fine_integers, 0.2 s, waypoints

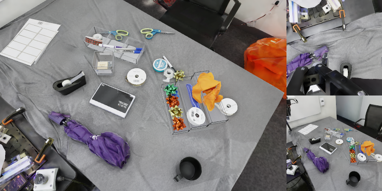R 278 74 392, -24 10 -96, 32 95 2, 88. Camera 320 -531 831, 34 29 -89, 65 -76 0
27844,7414,39155,-4595,-28417,-929,8799

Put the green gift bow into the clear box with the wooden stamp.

28749,6487,38930,-4595,-28417,-929,8799
